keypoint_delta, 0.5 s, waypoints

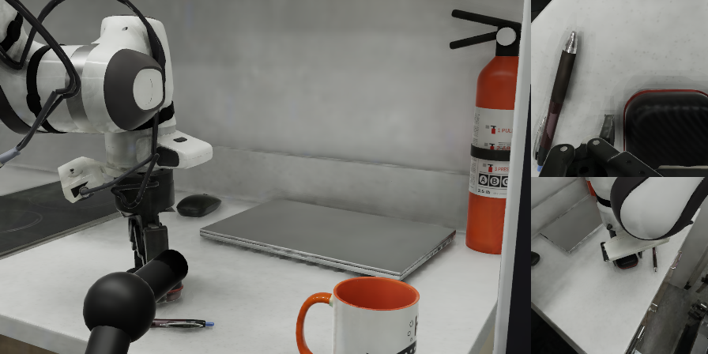R -152 340 814, 1 100 0, -34 0 94, 83. Camera 350, 0 23 97, 100 0 0

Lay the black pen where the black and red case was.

R509447484491500498505499503
